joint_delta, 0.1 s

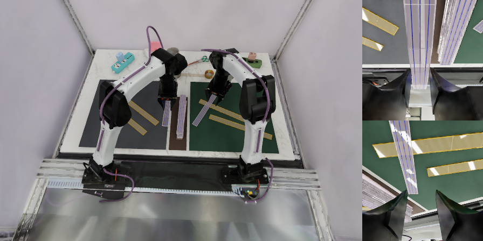R joints 15 118 100 -74 1 49, 347 -182 89, -1 0 -100, -55 -84 1, 44. L joints -41 127 124 -89 0 -36, 282 35 133, -3 2 -100, -7 -100 -2, 27. Camera -199 -35 866, 49 1 -87, 1 -100 -1

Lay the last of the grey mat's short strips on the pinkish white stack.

R500500500500499500501 L498504522493498493494
